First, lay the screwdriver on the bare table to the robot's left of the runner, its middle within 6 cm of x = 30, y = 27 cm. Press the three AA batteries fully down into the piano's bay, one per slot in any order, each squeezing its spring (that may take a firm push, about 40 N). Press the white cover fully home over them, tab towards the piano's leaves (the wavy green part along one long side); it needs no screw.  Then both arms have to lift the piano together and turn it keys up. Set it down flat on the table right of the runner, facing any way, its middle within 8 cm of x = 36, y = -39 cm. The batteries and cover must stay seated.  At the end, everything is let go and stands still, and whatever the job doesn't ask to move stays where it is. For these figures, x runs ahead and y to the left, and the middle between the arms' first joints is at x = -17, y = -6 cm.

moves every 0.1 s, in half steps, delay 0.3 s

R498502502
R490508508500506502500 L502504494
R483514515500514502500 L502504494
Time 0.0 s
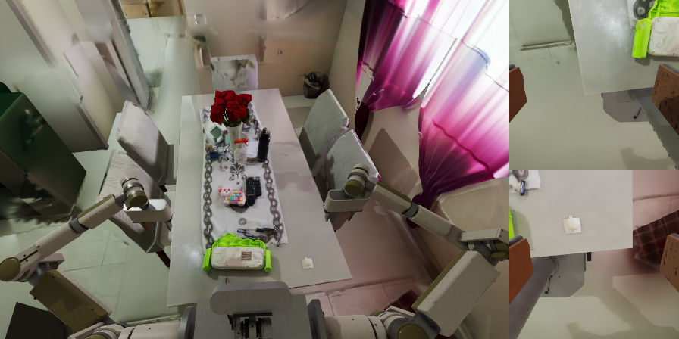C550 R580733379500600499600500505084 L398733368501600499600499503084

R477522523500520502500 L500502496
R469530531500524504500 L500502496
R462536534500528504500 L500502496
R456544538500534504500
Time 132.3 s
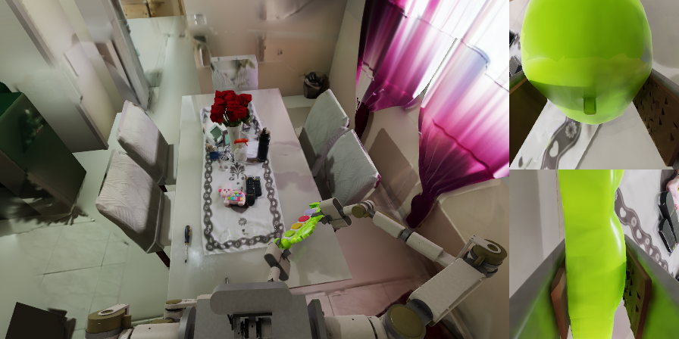C550 R570786409444579526441440555023 L530802381526551582557560444056

R522512501 L522510499504500506490
R514520501 L514516499
R506526500500500502490 L506524498
R502522498 L504520500
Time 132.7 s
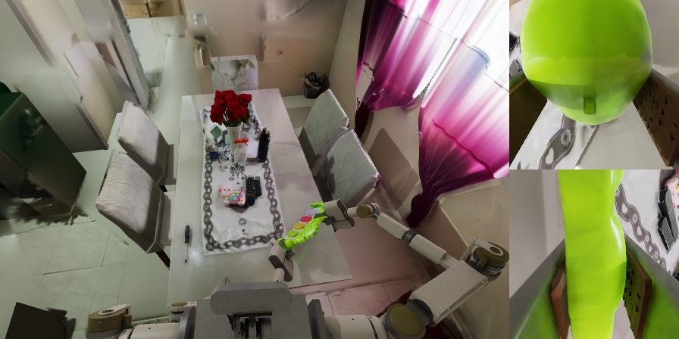C550 R574788410441576527443437553023 L534804381524550584556563447056

R502516498 L502514500
R502512500 L502512500
R500506500 L500506500502500502521
L500502500502500502521
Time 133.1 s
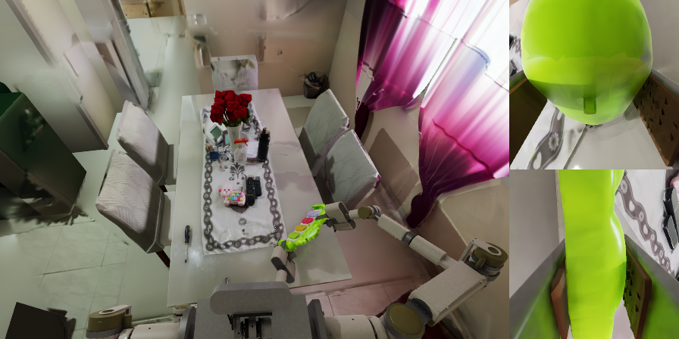C550 R577792409440576527443437552023 L536808381523549584556564447056

L502500498500502502513
hold
hold
hold
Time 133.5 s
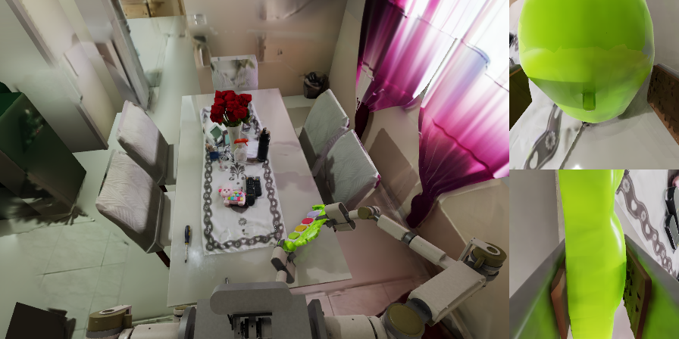C550 R577793409440576527443437552023 L536810381522549584556564448077

L494496490502508500500
L489492479502516496500
L487496481502516496500
L485496483504514498500
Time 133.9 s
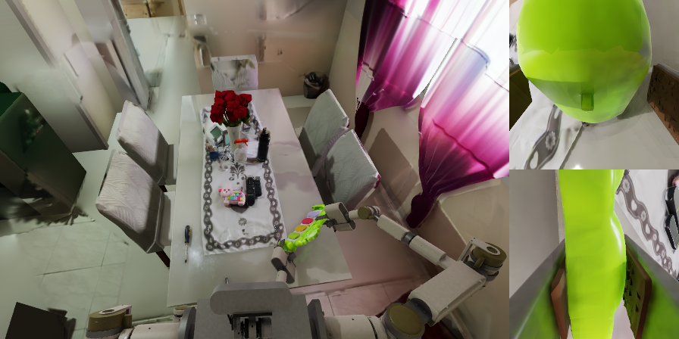C550 R577793409440576527443437552023 L536809380523549584555564447077

L485494479504516498500
L483494477502518496500
L485496485502512498500
R502502498502500502490 L484492493502510500500
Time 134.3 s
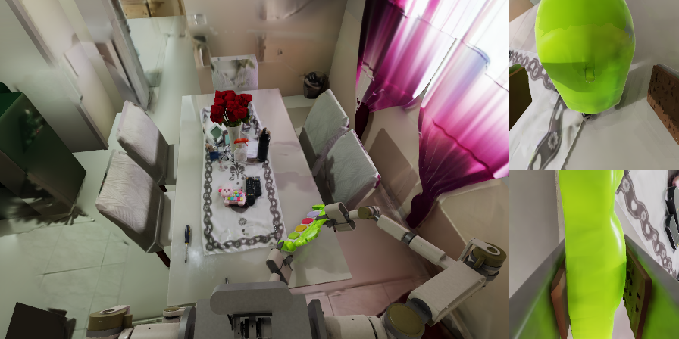C550 R577793409440576527443437552023 L534808376535546582551564442077

L482486491502512498500
R502502498502500502490 L476486491502514498500
L484494495502508500500
R506506496506498506490 L486490499502504500500
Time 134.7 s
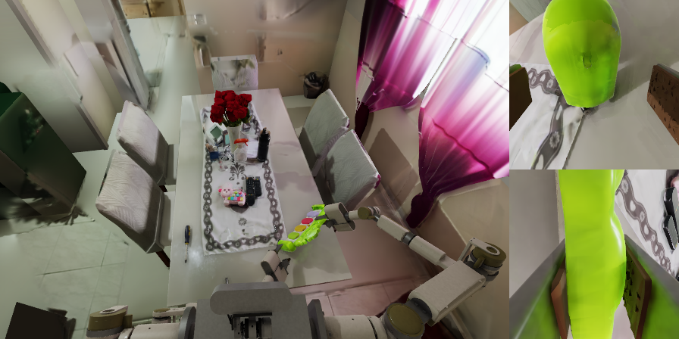C550 R576794409440575527444436552023 L531806372544544578546564438077

R508508494510496510490 L484482499500506500500
R512510493509498512490 L478482501500506500500
R512510495510498510490 L480484501500506500500
R512514493511498513490 L482482501500506500500
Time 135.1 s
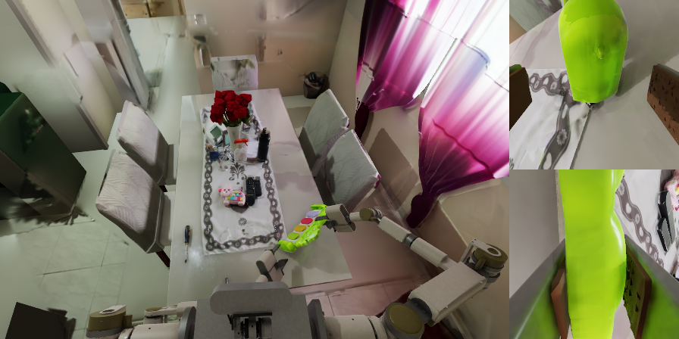C550 R577794409436571529445431548023 L528803371549543576542564436077

R514516491513496517490 L482482501500506500500
R516518491511496517490 L482482503500506502500
R516520495513496517490 L480482503500506502500
R514524495515496519490 L482482501502506500500
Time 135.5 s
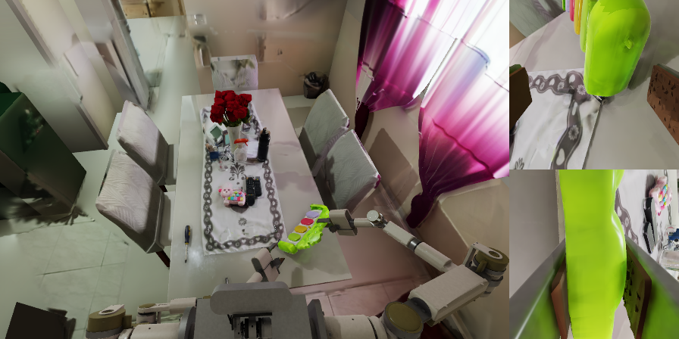C550 R578796407428561533451422539023 L524799371553543573540564434077

R514524495511498517490 L484486501
R512522497509498516490 L484486501500504500500
R512522499511496515490 L486486501
R512522499509498512490 L486488503500504500500
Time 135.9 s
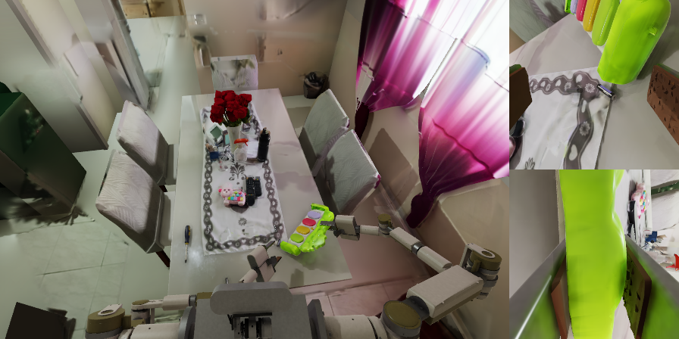C550 R582799407421549537460413530023 L521796372555543571537564433077

R508518498508498510490 L490490502
R506518498508498510490 L488490501500504502500
R504516500508498510490 L490488502
R506516500506498508490 L490490502502502500500
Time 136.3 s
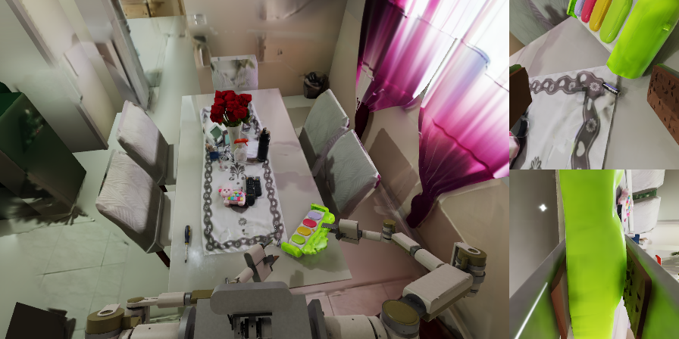C550 R585804406414535538471407521023 L518793372558543570535564432077

R506514500506498508490 L492492500
R502514500506498508490 L492492502500504500500
R500512500504498508490 L492492502
R500508500502500506490 L492494502
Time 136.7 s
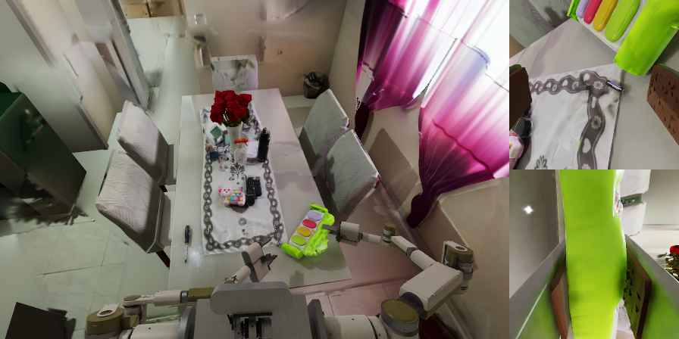C550 R585806405411526538478404514023 L516791372559543568533564431077

R500504500500500502540 L498496500
R500502498500500500540
R500500500502500500540
R500500500500500500522
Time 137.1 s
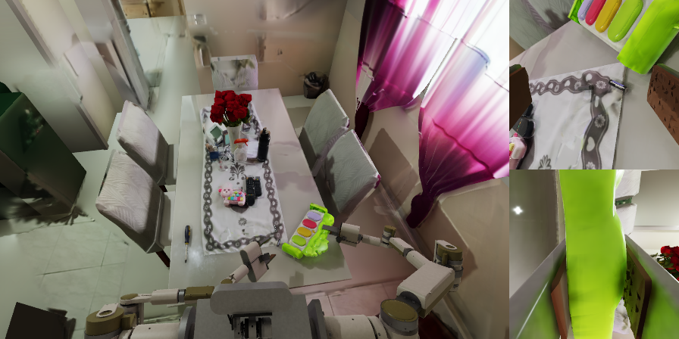C550 R586808406410521538482402512031 L514789372560543568533564430077

R500500500500500500509
hold
hold
hold
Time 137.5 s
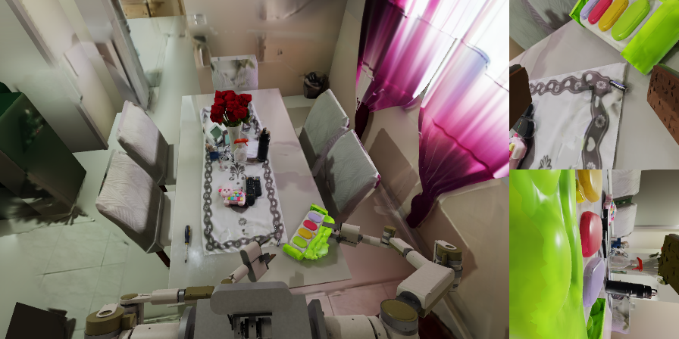C550 R586808406410521538482402512082 L514789372560543568532564430077

hold
R500504500500500498500
R500508500500500494500
R500508500500498494500
R498504500500498496500
R498504502
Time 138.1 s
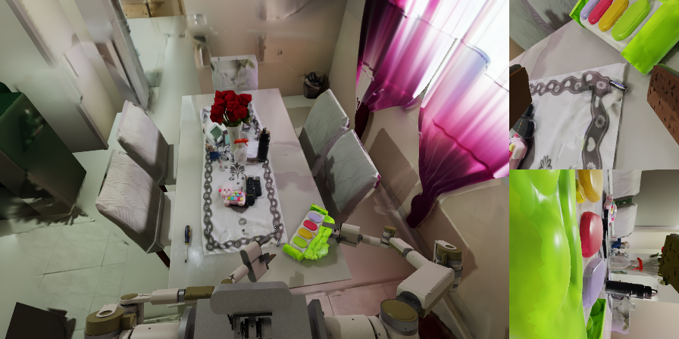C550 R586809406410522538481402512083 L514789372560543567532564430077

R500504500500500496500
R500506500
R500504500500500496500
hold
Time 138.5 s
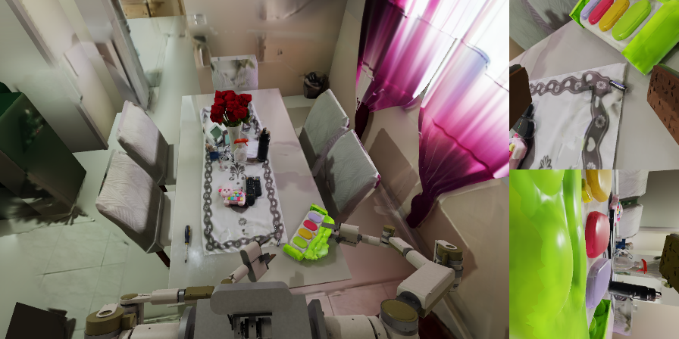C550 R585810406410524537478403511083 L514789372560543567532564430077

R500502500
R500504500500500498500
R500504500
R500504500500500498500
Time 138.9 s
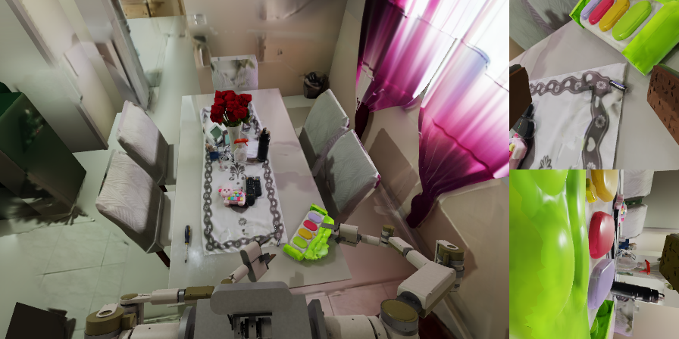C550 R585811406411527537475404511083 L514789372560543567532564430077

R498506500
R498506500500498498500
R500504500
hold
